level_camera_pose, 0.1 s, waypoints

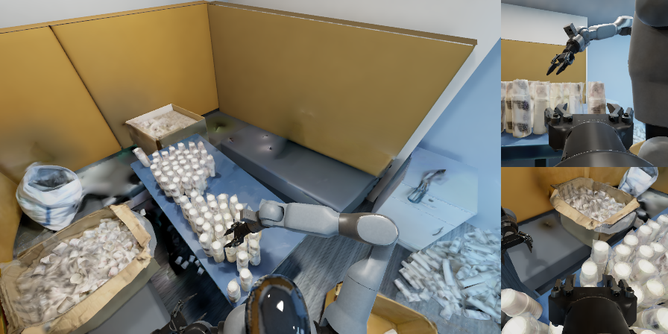R -112 931 409, -67 74 -4, -7 0 100, 53. L -200 1016 179, 78 -10 61, 62 0 -79, 82. Camera 1143, 0 73 68, 100 0 0
R472733352433574496493500600053 L450754295578490561562500421082

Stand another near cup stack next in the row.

R469738352433574495493500600054 L450754295578489561562500421082
